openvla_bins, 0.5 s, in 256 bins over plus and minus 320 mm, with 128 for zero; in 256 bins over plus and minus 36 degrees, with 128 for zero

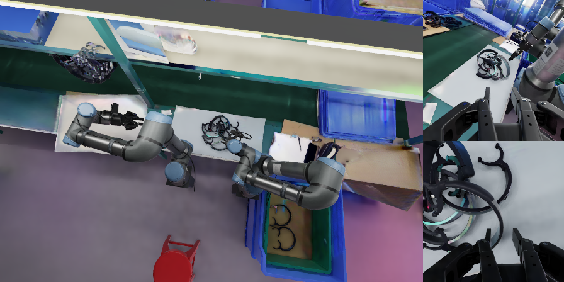R 129 22 1373, 1 -3 100, 91 42 0, 35. L -419 -117 1180, 91 6 41, 20 80 -56, 34. Camera 1429, 0 -27 -96

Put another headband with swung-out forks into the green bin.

128 127 143 127 128 128 1 128 128 128 128 128 128 98
